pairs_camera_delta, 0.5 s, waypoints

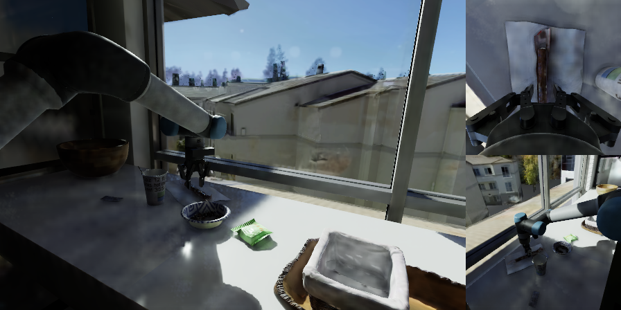R -153 117 1024, -2 98 21, -83 10 -55, 45. Camera 380, 2 -97 -22

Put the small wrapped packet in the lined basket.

position x=-15 y=-143 z=-37 rotation rx=+0.4 ry=-3.2 rz=-0.8 grip=+15
